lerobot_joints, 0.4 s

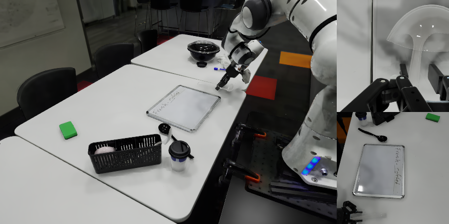R joints -45 67 -20 -81 78 138 -119, 413 -590 14, 50 3 -86, -4 100 1, 33. Camera 205 582 655, 34 -73 -59, -91 -42 0
{"j1.pos": -44.9, "j2.pos": 66.8, "j3.pos": -19.9, "j4.pos": -81.1, "j5.pos": 78.0, "j6.pos": 137.6, "j7.pos": -119.2, "grip.pos": 38}

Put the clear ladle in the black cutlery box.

{"j1.pos": -45.1, "j2.pos": 66.9, "j3.pos": -19.7, "j4.pos": -80.8, "j5.pos": 78.1, "j6.pos": 137.7, "j7.pos": -119.5, "grip.pos": 38}
